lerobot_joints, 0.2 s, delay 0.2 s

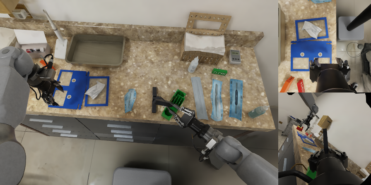R joints -76 -23 31 128 55 27 6, 463 -83 118, 59 81 -1, 64 -46 61, 20. L joints 86 66 -19 -71 -77 -19 79, 476 430 67, 0 -9 -100, -100 0 0, 72. Camera 176 24 821, 43 3 -90, 8 -100 0
{"right_j1.pos": -76.4, "right_j2.pos": -22.6, "right_j3.pos": 31.1, "right_j4.pos": 127.8, "right_j5.pos": 55.5, "right_j6.pos": 27.1, "right_j7.pos": 6.2, "right_grip.pos": 23, "left_j1.pos": 86.4, "left_j2.pos": 66.4, "left_j3.pos": -18.7, "left_j4.pos": -70.6, "left_j5.pos": -76.7, "left_j6.pos": -19.2, "left_j7.pos": 79.5, "left_grip.pos": 83}

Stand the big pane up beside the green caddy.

{"right_j1.pos": -76.4, "right_j2.pos": -22.6, "right_j3.pos": 31.2, "right_j4.pos": 127.7, "right_j5.pos": 55.6, "right_j6.pos": 27.1, "right_j7.pos": 6.2, "right_grip.pos": 0, "left_j1.pos": 86.9, "left_j2.pos": 66.6, "left_j3.pos": -18.1, "left_j4.pos": -72.8, "left_j5.pos": -76.3, "left_j6.pos": -19.2, "left_j7.pos": 76.6, "left_grip.pos": 82}
